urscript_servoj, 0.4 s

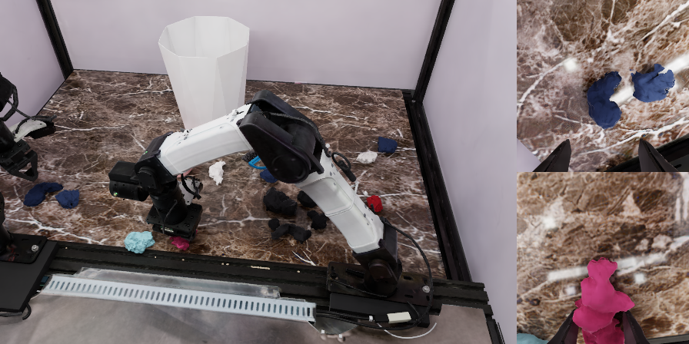R joints 86 130 98 -59 11 93, 82 16 14, 17 -4 -98, -18 -98 0, 40. L joints 6 58 39 -64 5 35, 164 398 88, 13 -9 -99, -51 -86 1, 60. Camera -486 -221 767, 72 9 -69, 12 -99 0
servoj([1.5041, 2.2669, 1.7057, -1.0334, 0.1835, 1.6293]) # right
rq_move(149) # right
servoj([0.0972, 1.0125, 0.6799, -1.1086, 0.0904, 0.6126]) # left
rq_move(94) # left

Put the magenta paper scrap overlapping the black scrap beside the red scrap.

servoj([1.4991, 2.2030, 1.7696, -1.1657, 0.1842, 1.6275]) # right
rq_move(167) # right
servoj([-0.1215, 1.0438, 0.6884, -1.0508, 0.1024, 0.4688]) # left
rq_move(126) # left
